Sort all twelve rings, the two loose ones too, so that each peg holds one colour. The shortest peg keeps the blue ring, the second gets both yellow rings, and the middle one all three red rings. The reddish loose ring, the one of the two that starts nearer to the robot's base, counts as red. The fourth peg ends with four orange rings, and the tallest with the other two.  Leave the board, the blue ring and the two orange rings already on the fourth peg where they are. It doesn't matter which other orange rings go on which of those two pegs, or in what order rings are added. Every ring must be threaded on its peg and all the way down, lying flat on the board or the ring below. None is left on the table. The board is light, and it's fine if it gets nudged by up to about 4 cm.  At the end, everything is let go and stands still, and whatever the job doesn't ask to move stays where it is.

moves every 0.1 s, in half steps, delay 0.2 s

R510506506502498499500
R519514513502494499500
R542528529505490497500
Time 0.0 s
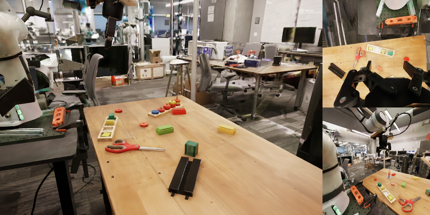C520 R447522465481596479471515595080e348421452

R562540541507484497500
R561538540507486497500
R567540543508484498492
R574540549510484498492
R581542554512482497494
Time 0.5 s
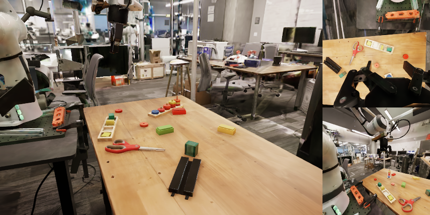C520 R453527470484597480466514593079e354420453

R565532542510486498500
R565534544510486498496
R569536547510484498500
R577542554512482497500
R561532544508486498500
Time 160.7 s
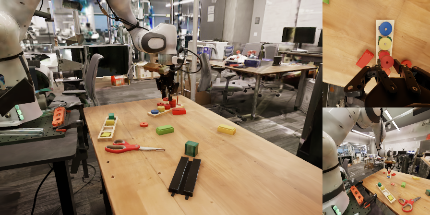C520 R506585509500600499430500572035e419449473

R504510498
R506510499
R508506498
R508502498
R509498500
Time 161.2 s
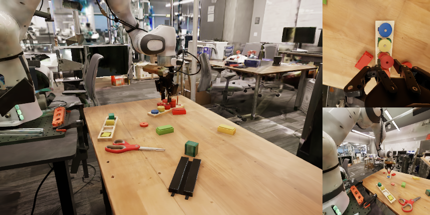C520 R505587509500600499430500572035e419449474

R509496500
R509496500
R509496500
R507496501
R505498502
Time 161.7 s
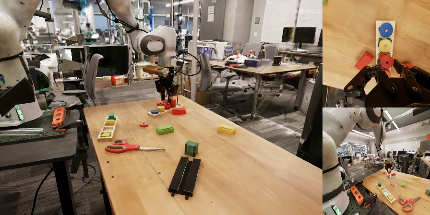C520 R506587509500600500430500571035e419449473

hold
hold
R498502501
R496502502
hold
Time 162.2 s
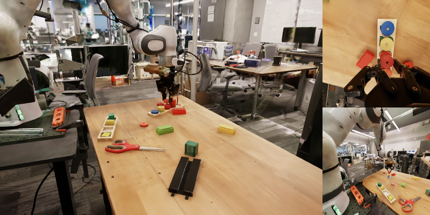C520 R507587509501600500429501571035e420450473

hold
hold
hold
hold
hold
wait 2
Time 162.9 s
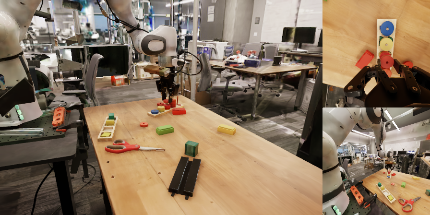C520 R507587509500600500429500571035e420450473

R499502498
R502504499
R502506499
R502508499
R502508499
R504508500
R504506500
R504506500
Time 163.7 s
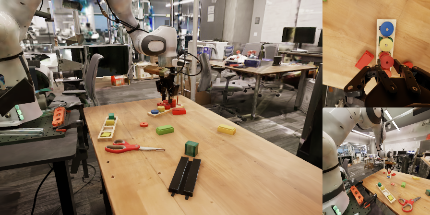C520 R506588509500600500429500571035e420450474

R504504500
R504504498
R502504499
R502504499
R502504499
R502504499
R502504499
R502504499
R502504499
hold
R502504499
R504504498
R502504499
R502502499
hold
R503494501
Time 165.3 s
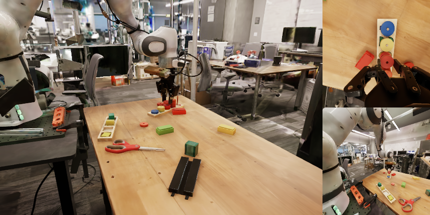C520 R507589509499600500429500571035e421451474

R503490501
R503490501
R500492500
R500492500
R497492499
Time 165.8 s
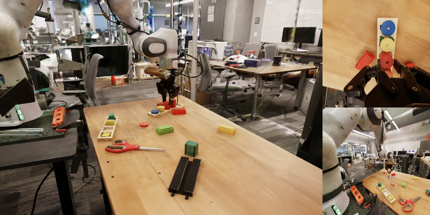C520 R507589509500600500430500571035e421451474

R497494499
R497494499
R496496500
R495498498
R495498498
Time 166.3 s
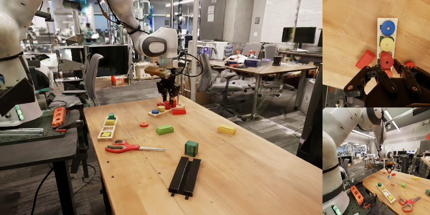C520 R508589509500600500429500571035e421451474

R493500499
R493500499
R493500499
R495500498
hold
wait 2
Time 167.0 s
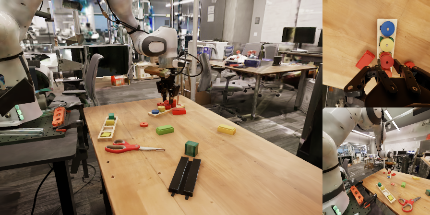C520 R507588509500600500429500571035e421451474

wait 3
R501502502
R503506501
R503506501
R503504501
R503506501
R503506501
R503504501
R503504501
R503504501
R503504501
R503504501
R503504501
R503504501
R504502503
R505500502
R505500502
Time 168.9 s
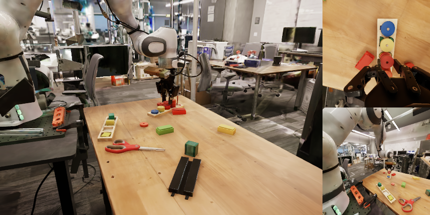C520 R507589508500600500429500571035e421451474

R505500502
R505500502
hold
hold
hold
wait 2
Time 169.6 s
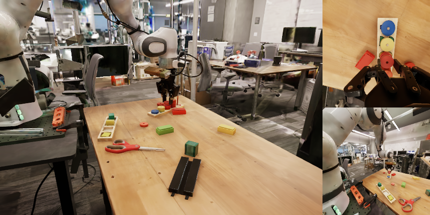C520 R507589509500600500429500571035e421451474

hold
R498502501
R498504501
R500506500
R501510502
R503508501
R503506501
R503502501500500500515
R500500500502500499515
R500500500502500499515
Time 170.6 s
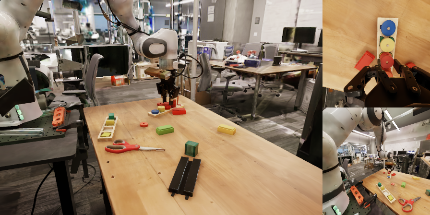C520 R507590509500600500429500571035e421452474

R500500500500500500507
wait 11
R495486498
R489474496
R487450506
R485428516
R474434543
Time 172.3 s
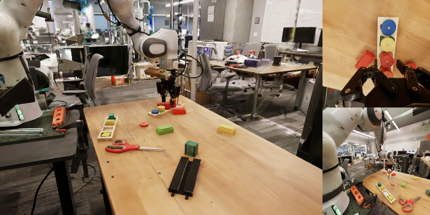C520 R508590509500600500429500571050e421452474

R463448566
R456468581
R453492582
R459506573
R467512560
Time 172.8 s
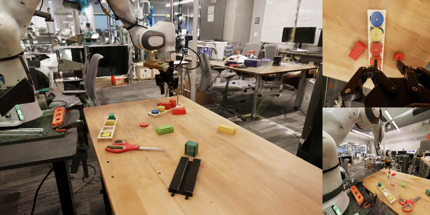C520 R505582520502600501429500570050e418449476

R477514540
R488522526
R496526515
R499528512
R501526511
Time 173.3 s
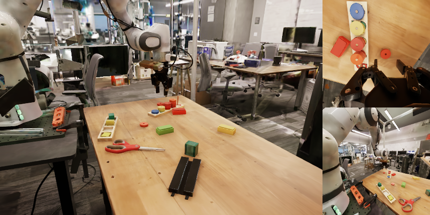C520 R500585530500600500429500570050e417450481

R502522513
R503516512
R504516509
R506516508
R505518506
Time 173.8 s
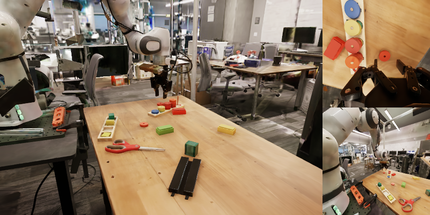C520 R499589531499600499429500570050e419453483

R505514506
R505510506
R507504506
R507502506
R507500506
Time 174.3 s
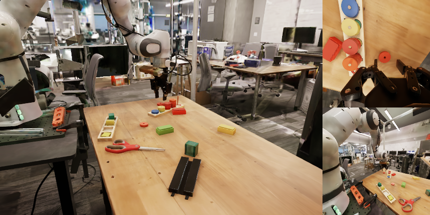C520 R499592532499600499429499570050e419454483

R504500505
R504500505
hold
hold
hold
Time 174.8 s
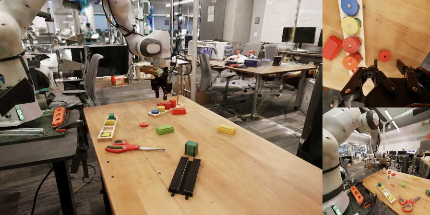C520 R499591532499600500429500571050e420455483

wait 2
R496508495
R493516490
R492524488
R492526488
R492524488
R494522487500498500500
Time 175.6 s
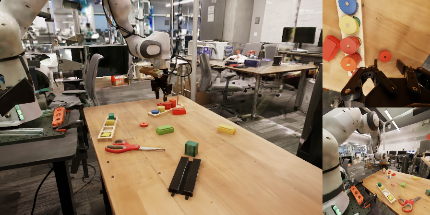C520 R499594532500600500429500571050e420456484

R495514489
R495512489
R497514488
R498510490
R498508490
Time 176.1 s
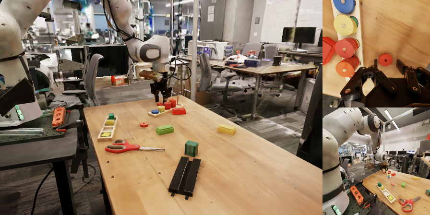C520 R499598532500600500429500571050e421458484

R498504490
R498500490
R498498492
R500498491
R498498492
R498498492500498500474
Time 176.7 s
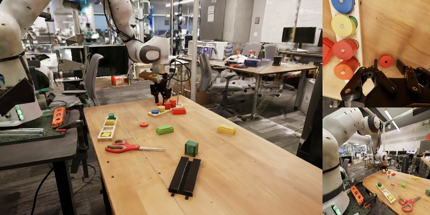C520 R499599532500600500429500571050e422458484

R497498495500498500474
R496498495500498500477
R495498498501498502485
R495498498501498502489
R495498498501500502489
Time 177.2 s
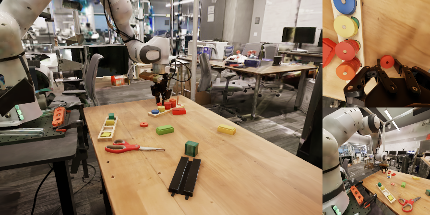C520 R499599531500600500429500570036e422458484

R495498498501500502489
R495498498
R496498500
R496498502
R497498504
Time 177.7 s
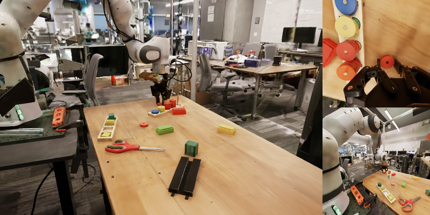C520 R499599530500600499428500570036e422458484

R497498504
R497498504
R497498504
hold
hold
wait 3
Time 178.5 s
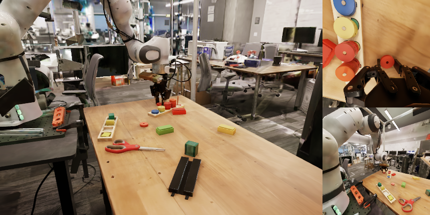C520 R498599531499600500429500570036e422458484

R502484499
R502472499
R502446499
R498424496
R514400487
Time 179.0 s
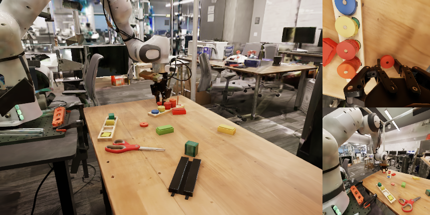C520 R499597531500600500429500570036e421457483

R532386478
R555412467
R572444466
R576476468
R558500481
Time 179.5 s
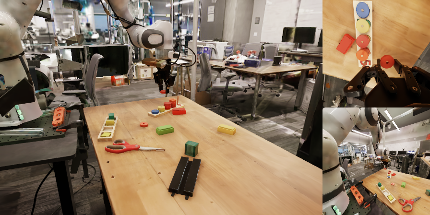C520 R505579528501600501429500570036e417450479

R555514489
R551520496499502503490
R552520497
R549518496
R541516498
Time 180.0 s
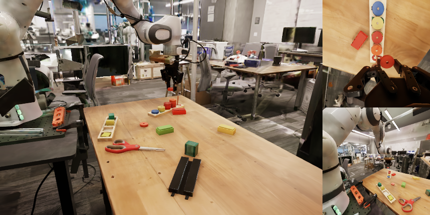C520 R513576523501600501429500570036e420451477

R535520499
R529524500
R527526501
R524524500
R522526500
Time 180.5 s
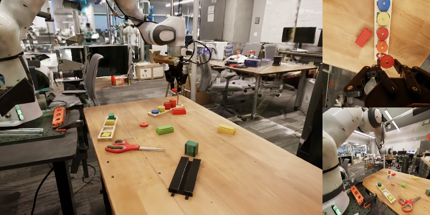C520 R518577522501600501429500571036e422455477

R518528500
R516528501
R514524502
R514518502
R514514502
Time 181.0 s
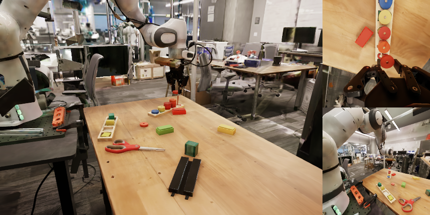C520 R519580522500600501429499571036e424457477

R514512502
R514512502
R513512500
R511510499
R506506499
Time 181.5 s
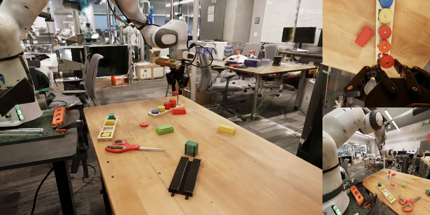C520 R520581522500600501429499571036e425458477

hold
hold
R498496501
R497496499
R497498499
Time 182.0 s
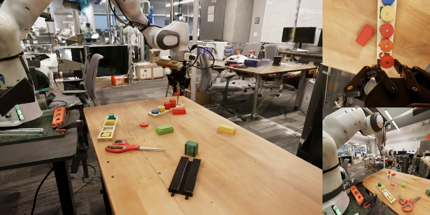C520 R521582522499600501429499571036e426460478

R496498497
R496498497
R496498497
R496498497
R496498497
R496498497
R496498497
R496498497
R497498499
R497498499
R497498499
R497498499
R497500499
R500502500
R504504503
R504506505
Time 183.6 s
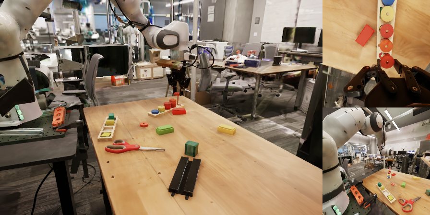C520 R521582522499600500429500571036e426460478

R506508504
R507510506
R507512506
R507514506
R507514506
R507514506
R507512506
R507512506
R509512505
R509510505
R511506504
R511506504
R508506503
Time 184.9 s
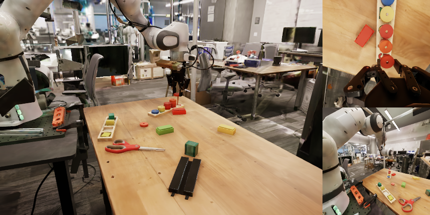C520 R521583522499600500429499571036e426460478

R505506502
R503506501
R500506500
R498506501
R497506499
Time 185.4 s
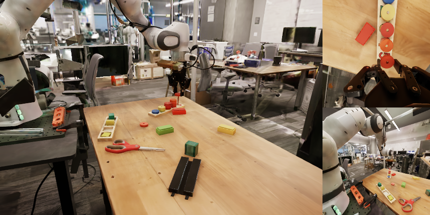C520 R522583523500600500429500571036e426461479

R497506499
R500504500
R503504501
R503504501
R503504501
hold
R503492501
R501486502
R500484500
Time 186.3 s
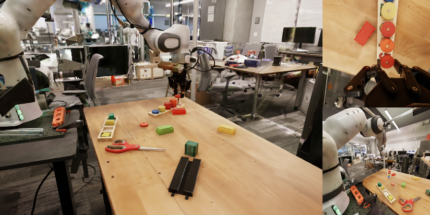C520 R522585523499600500429500571036e427463479

R498484501
R497486499
R495488498
R494490496
R492494497
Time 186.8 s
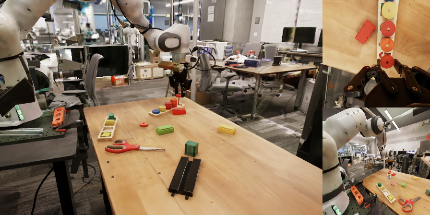C520 R523584523500600500429500571036e427463479

R491496495
R491500495
R491502495
R492502497
R495502498
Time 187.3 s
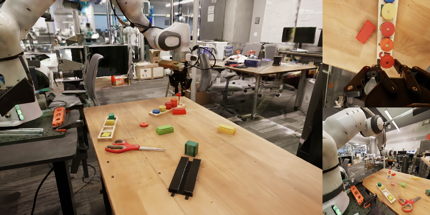C520 R523583523500600500429500571036e427462479

hold
hold
hold
hold
hold
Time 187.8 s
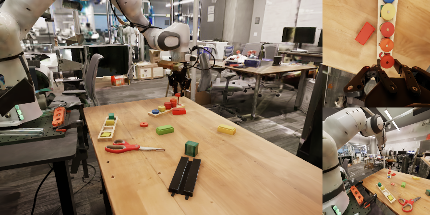C520 R522584523499600500429500571036e427462479

hold
R503504501
R503510501
R503516501
R503516501
R504522503
R506526504
R508524503
R511528504
R512532506
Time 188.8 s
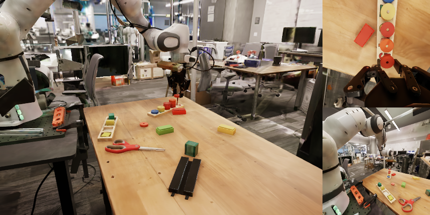C520 R521585522498600499429499571036e427462479

R514530507
R514532507
R517534507
R517530507
R518532509
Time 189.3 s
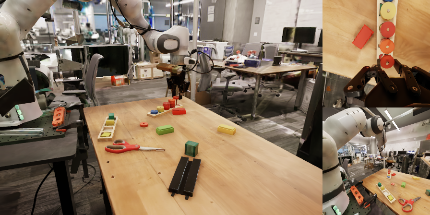C520 R520587522497600499429499571036e427463479

R520532508
R520530508
R520530508
R520532510
R520530510
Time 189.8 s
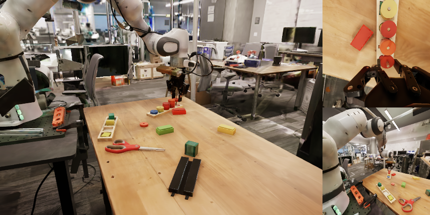C520 R519590522497600499429499571036e428464479

R522532509
R522534509
R522530509
R522526509
R525520510502500495490
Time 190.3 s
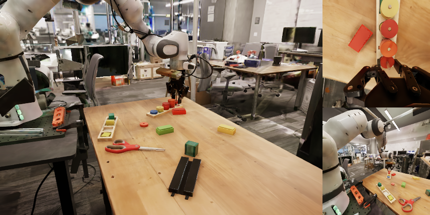C520 R519593522497600499429498571036e428466479

R525516510502500495514
R525516510502500495514
R525516510502500495514
R522516509502500495507
R516512506
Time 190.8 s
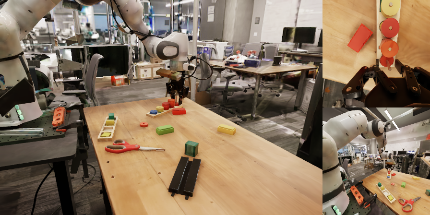C520 R520594522498600500429499571047e429467479

R509508505
R504502503
hold
R498496501
R497498499
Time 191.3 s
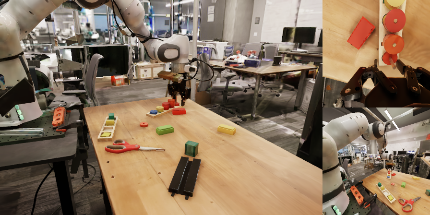C520 R522596523500600501429499571050e430469480

R496498497
R496498497
R496498497
R496498497
R496498497
R496498497
R496498497
R496498497
R496498497
R496498497
R496498497
R496498497
R497498499
R497496499
R497496499
R497496499
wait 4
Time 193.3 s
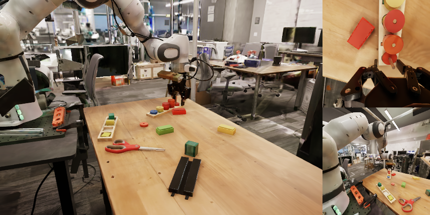C520 R522596523500600500429499571050e430469480

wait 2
R497486499
R491472495
R491446495
R492422497
R489410490
R481406483
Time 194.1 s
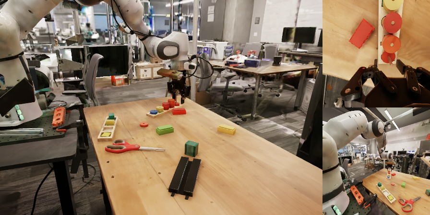C520 R522592523501600501429500571050e428466479

R463432455
R448460434498500505500
R440484420499498507500
R436496417
R437498419
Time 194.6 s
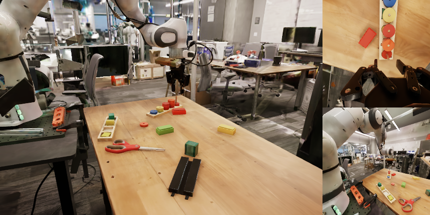C520 R519579518501600499430501571050e423455476

R436498422
R452494445504496498500
R452492445504496498500
R451492444504494498500
R446492433504494498500
